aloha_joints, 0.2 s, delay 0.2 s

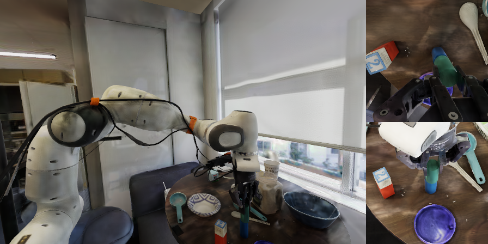R joints -12 9 -5 -103 0 112 69, 584 -175 107, 1 1 -100, 100 9 1, 29. Camera 183 -532 471, 44 90 -9, 90 -44 -5
[-0.203, 0.164, -0.092, -1.793, 0.008, 1.962, 1.198, 0.33]

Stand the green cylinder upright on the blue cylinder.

[-0.201, 0.161, -0.092, -1.797, 0.006, 1.959, 1.202, 0.08]
